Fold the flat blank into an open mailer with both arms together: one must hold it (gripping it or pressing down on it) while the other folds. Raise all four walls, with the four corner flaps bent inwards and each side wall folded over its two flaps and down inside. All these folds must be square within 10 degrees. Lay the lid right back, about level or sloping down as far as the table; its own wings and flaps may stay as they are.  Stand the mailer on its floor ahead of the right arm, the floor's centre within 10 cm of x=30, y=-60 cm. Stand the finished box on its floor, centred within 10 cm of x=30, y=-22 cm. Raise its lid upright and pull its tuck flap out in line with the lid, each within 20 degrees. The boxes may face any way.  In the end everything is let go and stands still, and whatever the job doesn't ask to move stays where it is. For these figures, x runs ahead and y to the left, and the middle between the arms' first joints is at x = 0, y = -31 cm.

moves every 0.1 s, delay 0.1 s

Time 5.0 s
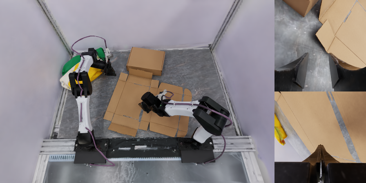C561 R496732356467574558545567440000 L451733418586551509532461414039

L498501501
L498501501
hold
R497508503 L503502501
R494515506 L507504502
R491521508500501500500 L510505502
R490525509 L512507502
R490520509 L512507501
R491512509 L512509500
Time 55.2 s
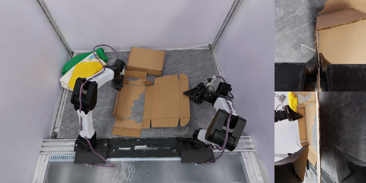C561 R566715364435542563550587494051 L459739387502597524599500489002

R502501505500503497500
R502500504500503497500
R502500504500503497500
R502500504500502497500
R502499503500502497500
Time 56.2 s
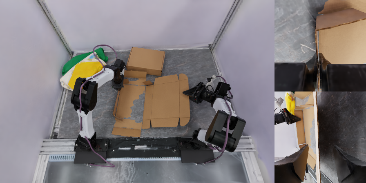C561 R566716365438544565552585492051 L459739387502597524599500489002

hold
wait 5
R500498501500500500460
R500498501500500500460
R500499501500500500460
R499500500500500500486
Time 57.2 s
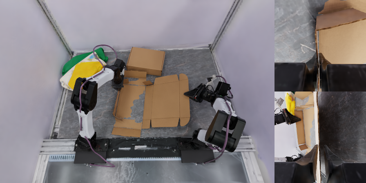C561 R566715366438544565552585492010 L459739387502597524599500489002

R499500499500500500493
hold
hold
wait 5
R499510499499500494499
R497518499498500489499
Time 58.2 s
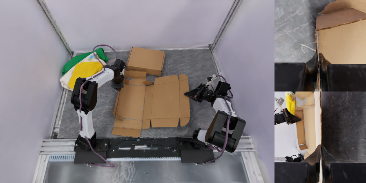C561 R566715366438544565553585493001 L459739387502597524599500489002

R494525500497500485499
R491531500497500484499
R488533499497501485499 L504500500
R486533498496501487499 L507500500499500496499
R488524497497500492499 L511500499499500495499
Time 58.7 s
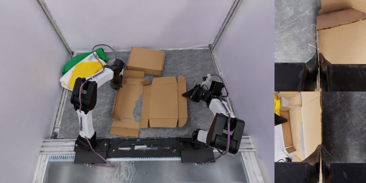C561 R564722367447555564567574492001 L455739387496597525599506490002

R486519497497500496499 L514500498499500494499
R483516497497500499499 L515500498499500494499
R481515497497499500499 L514500498499501494499
R481510497497499503499 L514500498499500494499
R480505497497499505499 L514500498499500494499
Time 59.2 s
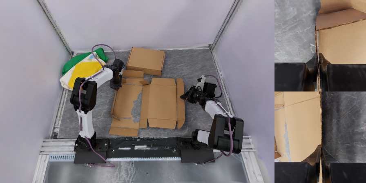C561 R562728367457563565577563491001 L455739387496597525599507490002

R480504497497499504499 L514500498499500495499
R481504497496499502499 L512500499500500496499
R482504496496499501499 L508500500
R484503497497500500499 L501500503
R488502497 L493500505502501503499
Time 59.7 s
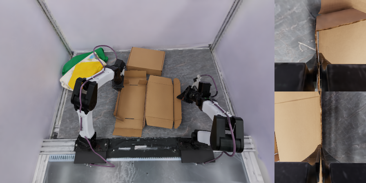C561 R557729367457564563578561491001 L460739385504597522600498491002

R491501497 L490500507503501504499
R494501498 L490500507503501505499
R495501497498500502499 L490500506503501505499
R495501497498500503499 L490500506502500505499
R495501497498500503499 L490500506502500504499
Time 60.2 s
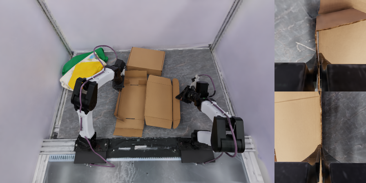C561 R555729367458565563580560491001 L461739385505597522600497491002

R496501497498500503499 L491500505502500504499
R497501497498500502499 L493500505502500503499
R497501498 L495500503
R498502498 L496500503
R499502498 L496500502
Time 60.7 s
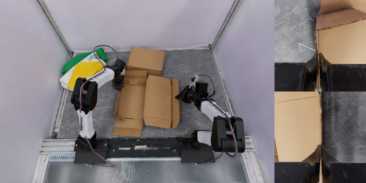C561 R554729367457565563579561490001 L460739386503597523599499490002

R500502498 L497500501
R500502498
R500502499
R501502499
R501502499
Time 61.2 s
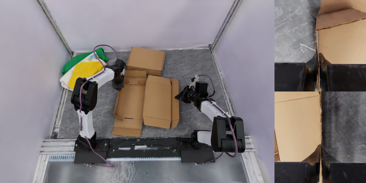C561 R554729367457565563578562490001 L460739386502597524599501489002

R501502499
R501502499
R501502499499499500521
R501502499499499500521
R501502499500500500518
R502500502 L500501497
R503499504502501498500 L500501497
R503499504502501498500 L500501497
